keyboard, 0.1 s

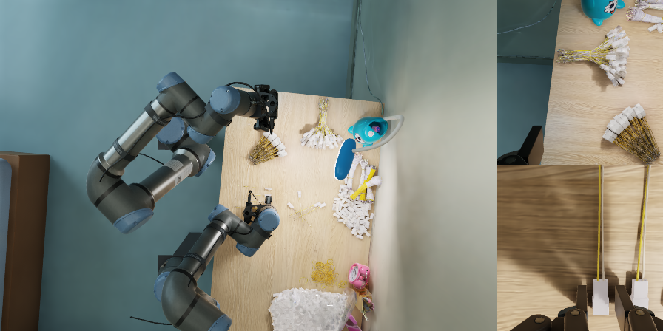R 82 1979 -243, 1 100 0, 9 -1 100, 23. L 83 1562 138, 49 87 -2, -2 -1 -100, 87. Camera 1995, 0 100 -3, 100 0 0

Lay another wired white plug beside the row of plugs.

R> r6 x1
